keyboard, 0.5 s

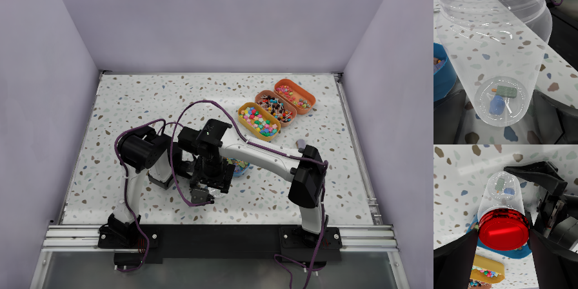R -4 818 335, -2 98 -19, -97 2 25, 64. L -1 951 352, 92 3 -38, -38 2 -92, 86. Camera 974, 0 88 48, 100 0 0

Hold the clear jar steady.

R> r2 x6 L> s1 x5
